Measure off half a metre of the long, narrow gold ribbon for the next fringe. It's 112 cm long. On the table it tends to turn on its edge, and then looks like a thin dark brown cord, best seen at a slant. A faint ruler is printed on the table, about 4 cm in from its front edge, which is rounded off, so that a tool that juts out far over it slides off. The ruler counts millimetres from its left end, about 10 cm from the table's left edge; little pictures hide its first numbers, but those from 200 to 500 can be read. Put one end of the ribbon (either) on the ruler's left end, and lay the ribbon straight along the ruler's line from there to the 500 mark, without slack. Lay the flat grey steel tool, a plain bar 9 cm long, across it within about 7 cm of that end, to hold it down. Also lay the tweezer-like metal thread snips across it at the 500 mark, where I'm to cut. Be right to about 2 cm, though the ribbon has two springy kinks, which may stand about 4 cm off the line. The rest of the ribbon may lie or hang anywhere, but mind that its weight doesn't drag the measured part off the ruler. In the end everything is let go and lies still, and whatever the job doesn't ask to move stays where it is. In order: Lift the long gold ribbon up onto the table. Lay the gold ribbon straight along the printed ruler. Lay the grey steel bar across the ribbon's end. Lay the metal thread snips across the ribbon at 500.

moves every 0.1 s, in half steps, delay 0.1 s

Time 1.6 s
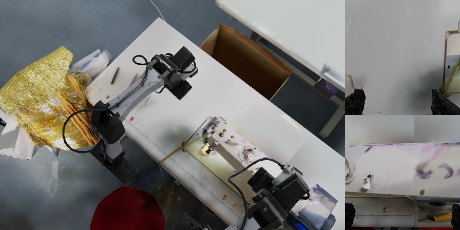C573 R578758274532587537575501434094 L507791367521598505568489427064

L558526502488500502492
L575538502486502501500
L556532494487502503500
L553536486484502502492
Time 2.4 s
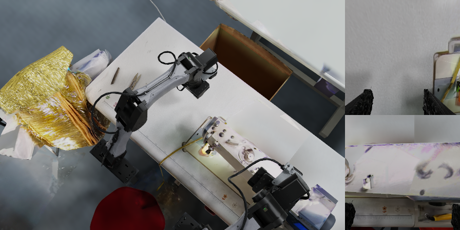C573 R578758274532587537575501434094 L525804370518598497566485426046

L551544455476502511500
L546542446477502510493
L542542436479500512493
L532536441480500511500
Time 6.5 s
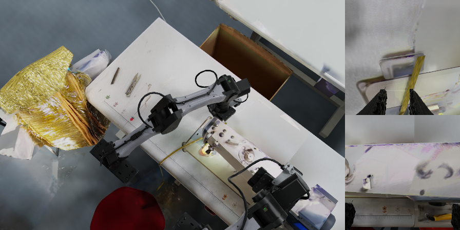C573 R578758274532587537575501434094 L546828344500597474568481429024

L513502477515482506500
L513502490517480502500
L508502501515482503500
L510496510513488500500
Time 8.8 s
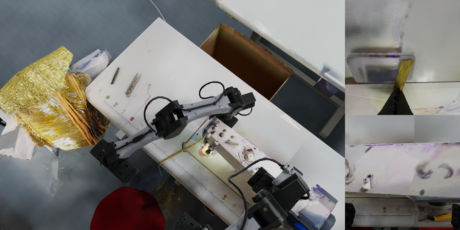C573 R578758274532587537575501434094 L548832340495598479576490436001

L500514503
L500514503
L500514503
L500514503
L500514503
L500514503
L500514503
L500514503
L500514503
L500514503
L500514503
L500514503
L500514503
L500514503
L500514503
L500514503
L500514503
L500514503
L500514503
L500514503
L500514503
L500514503
L500514503
L501514502
L500514503
L500514503
L500514503
L500514503
L501500504503500498499
L502484506503500495499
L500472516504502492499
L499458524504504489499
L497448538505508483499
L494436551504510476499
L496436547504510476499
L496438544505506478499
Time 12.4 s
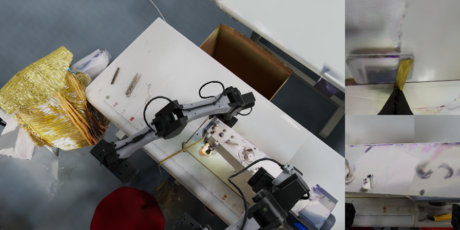C573 R578758274532587537575501434094 L546832342496598478573488433001

L503438536505504481499
L506438523505504481499
L508438519505504481499
L508438519505502481499
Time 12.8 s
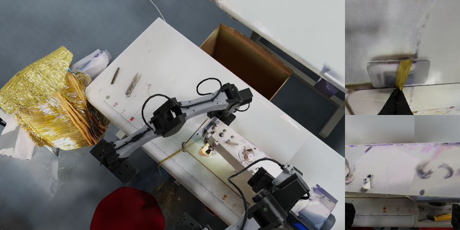C573 R578758274532587537575501434094 L546831344497598478572487432001

L508440519506502482499
L508446514504500486499
L508462504503500490499
L506482498
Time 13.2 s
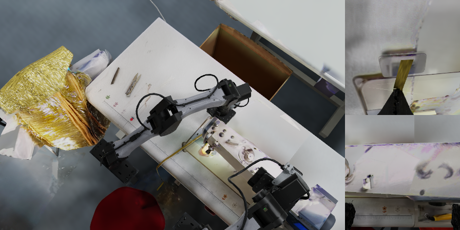C573 R578758274532587537575501434094 L546825346503598481571484432001

L503494498
L503498498
L503498498
hold
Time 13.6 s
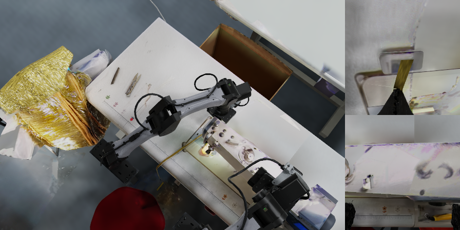C573 R578758274532587537575501434094 L546824346503598481571484432001

hold
hold
hold
hold
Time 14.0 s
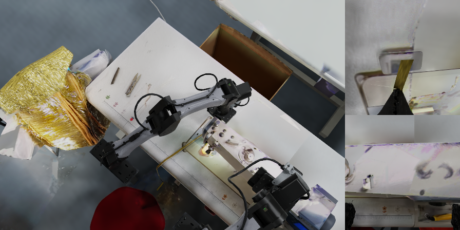C573 R578758274532587537575501434094 L547824347504598481571484431001

hold
L498502497
L496502498
L497502500
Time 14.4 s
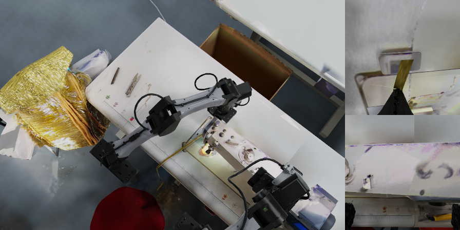C573 R578758274532587537575501434094 L547824347504598482571484431001

L497502500
L498502497
L498502497
L496502498
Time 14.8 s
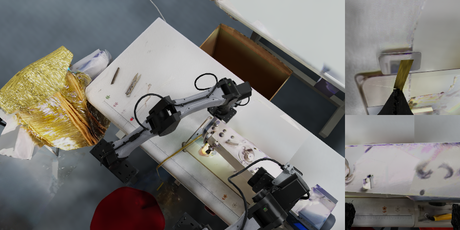C573 R578758274532587537575501434094 L547824347504598482571484431001

L497502500
hold
hold
hold
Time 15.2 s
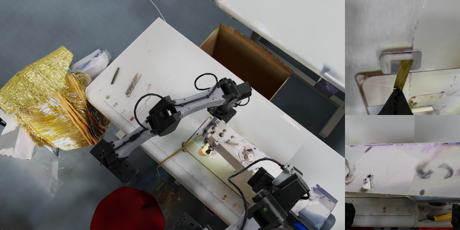C573 R578758274532587537575501434094 L547824347504598481571484431001

hold
hold
hold
hold
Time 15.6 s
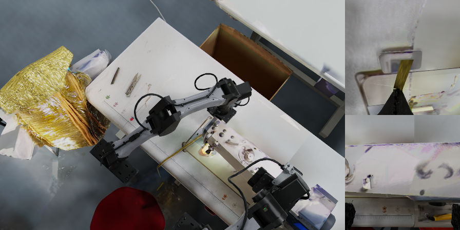C573 R578758274532587537575501434094 L547824347504598481571484431001

hold
hold
hold
hold
hold
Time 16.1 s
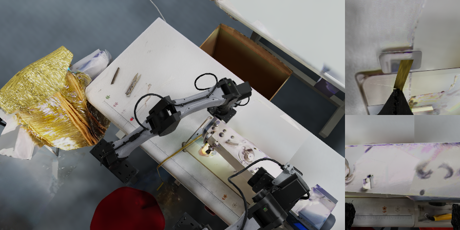C573 R578758274532587537575501434094 L547824347504598481571484431001

hold
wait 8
L493486523505502493499
L486468547513504487499
L485458558516504485499
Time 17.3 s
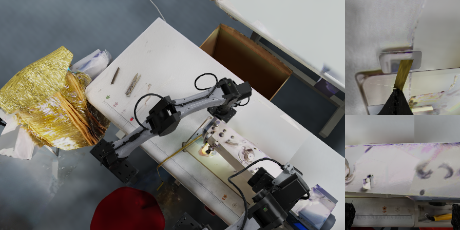C573 R578758274532587537575501434094 L546824347504598481571484431001

L483438575523504477499
L489424583528508470499
L492430573527508473499
L498424568533512474499
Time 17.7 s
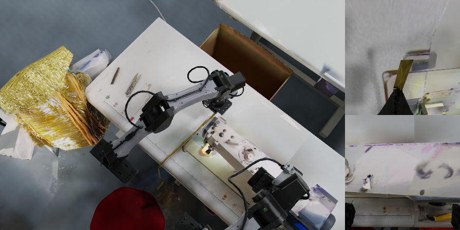C573 R578758274532587537575501434094 L543816357513598488570483431001

L503422564537516473499
L503438552532516480499
L507424548538516477499
L510414548544518475499
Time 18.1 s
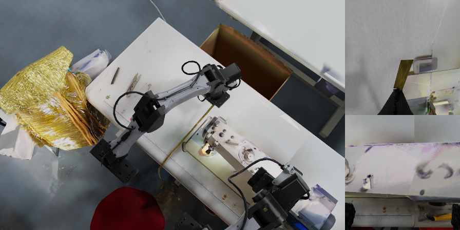C573 R578758274532587537575501434094 L542806363521598500563486424001

L508426539539516479499
R473514501502498499494 L511420537538516477499
R447526504503496498494 L516420536541516478499
R427530504505496496500 L515422534541516478499
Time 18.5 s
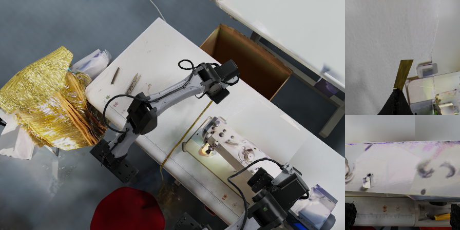C573 R575762275528589536576502436088 L543798366529595510558491419001

R424518507511498491494 L515416534543516476499
R431516506513502487494 L517408538544516475499
R437522507513504490500 L519406536544516475499
R439524507511506491493 L520406535546516474499
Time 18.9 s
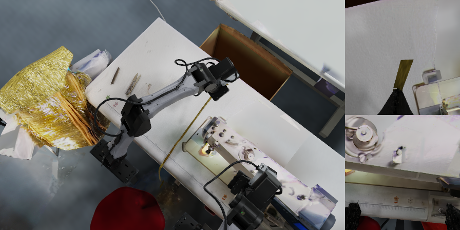C573 R559768275527587540581502442083 L543788369537591521552499415001

R442524508511508491493 L519408534546516474499
R443524509511510491500 L519408534546516474500
R446526509514512492494 L522400534546516474500
R449528513514514492494 L523396533547516473500
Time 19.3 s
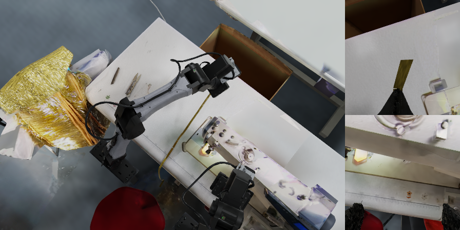C573 R546774276526586543585501447074 L544779372545584531546508411001

R453528514514516492500 L520396532547514473500
R455528518517518492495 L519394531546514471500
R456530522517520492495 L518388529548514470500
R459530522519520492500 L518388529548514470500
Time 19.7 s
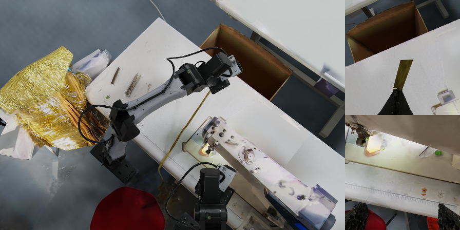C573 R534782278526586545587499451066 L546770375554575539540518410001

R461532528521520494495 L517386528548514470500
R462536533521520494495 L516384526548514470500
R462536535519518495500 L514384524548514470500
R457540539519516495495 L511380524548510470500
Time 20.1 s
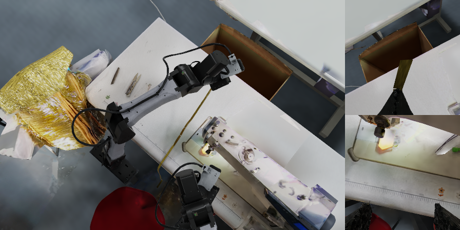C573 R524791282529583549587499450061 L548758376564562545533530411001

R455542543519514495495 L507378525550508470500
R455542543519512495500 L504376525550504470499
R454540544520512497495 L501374524550502470500
R451540544520510497495 L501370524553500471500
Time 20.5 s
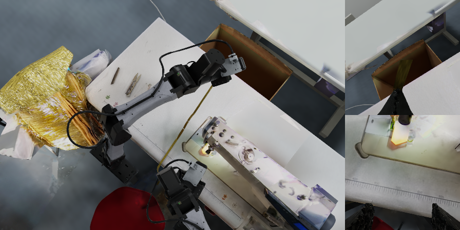C573 R515801287531581550587497450054 L549748378571550550531542415001

R449540545520508497500 L501370520553500471500
R449542545520508497495 L498368517553500471500
R448544544519508498495 L496366514552500469499
R447542542519506498500 L494364512552500469499
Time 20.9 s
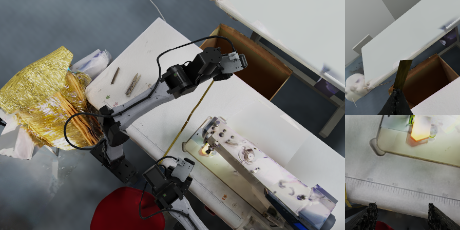C573 R506809291532579552587498451048 L550739380574537555532552421001

R447544542518506496495 L492362509552500469500
R447544542519504495495 L489360506554500468499
R448544541519504495500 L487358503554498468499
R465520533519504498500 L484346502557498465499
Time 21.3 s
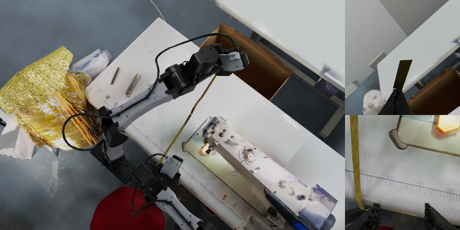C573 R497819296533577554587497452044 L552728381578523558533563430001

R481500525517506499500 L482336499558500464499
R495482519516506500500 L479348499552498466499
R500484516512506498500 L476340496553500463499
R502484512509504495500 L475338497553500463499
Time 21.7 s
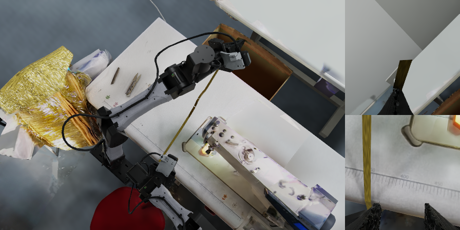C573 R494821298532576557587500451044 L553718382580508560536573442001

R503484510509504495500 L475342497553500463499
R502486509508504497500 L479370496541500468499
R499490506 L485394497537502473499
R500494503 L489410499533502477499
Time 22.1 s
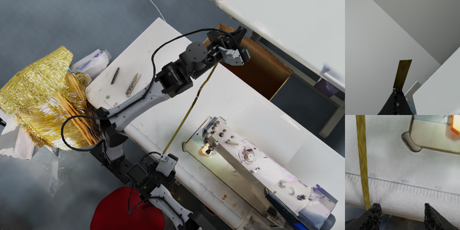C573 R495819299534573559586501449044 L551704381580491559543577453001

L491418502531502478499
L493422501529500479499
L493430501527500479499
L492432499525500480499
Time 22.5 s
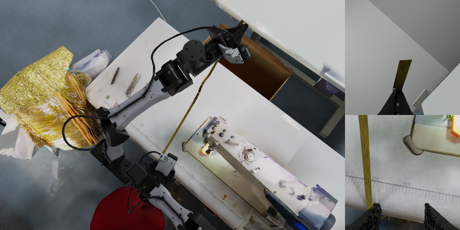C573 R494819299534573560586502449044 L551698382580484557545579459001

L492434499525502480499
L490432500525500480499
L487436500525500480499
L489442499521500481499
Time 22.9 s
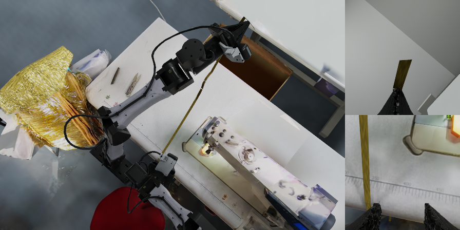C573 R494819299534573560586502449044 L551695382581480556546580462001

L489450499518500484499
L489454499515500483499
L488456502515500483499
L488458502515498483499
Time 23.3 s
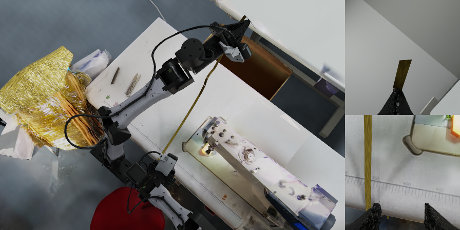C573 R495819299534573559586501449044 L551694382581478555547580463001

L488458502516498485499
L490462500514498486499
L493468498511500488499
L493476498507500489499
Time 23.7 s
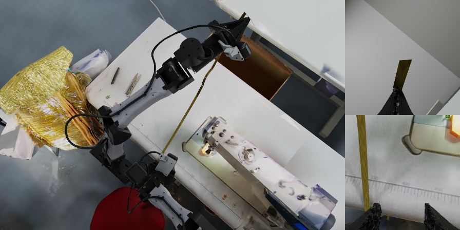C573 R495819299534573559586501449044 L550690382579472554550580467001

L495482497505500493499
L496490498
hold
hold
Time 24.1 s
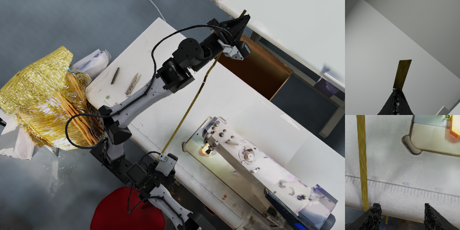C573 R495819299534573559586501449044 L550688382578469554552579469001

hold
hold
hold
hold
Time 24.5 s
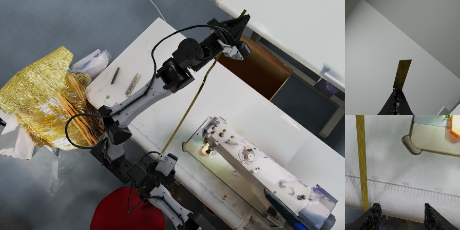C573 R495819299534573559586501449044 L550688382578469554553579469001

hold
hold
hold
hold
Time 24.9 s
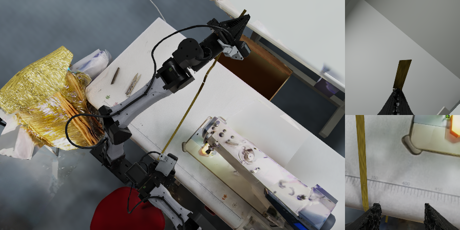C573 R495819299534573559586501449044 L550688382578469554553579469001

hold
hold
hold
hold
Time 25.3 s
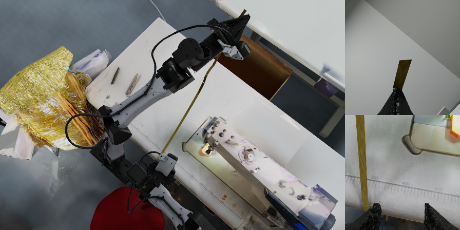C573 R494819299534573559586501449042 L550688382578469554552579469001

hold
R482508522491502505495
R464514544483504511495
R464516544483504511500
R475520540483504511500
R492516516487500506500
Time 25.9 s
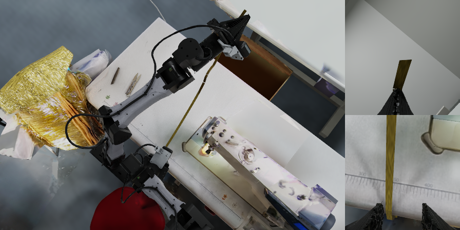C573 R488820306531578554585503448039 L550689382579470554552580469001

R499512508491500502500
R504506499494500499500
R507504499
R506502501
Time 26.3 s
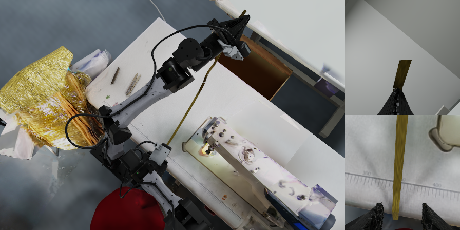C573 R487821307530580552585502448039 L550689382579470554552580469001

R507502502
R507502502
R506502501
hold
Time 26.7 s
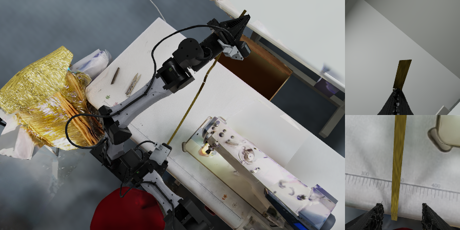C573 R488822307530581551585501447039 L550689382579470554552580469001

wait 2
R499508508497486502500
R499516518497474505500
R498514517498478507500
R494516518502476509492
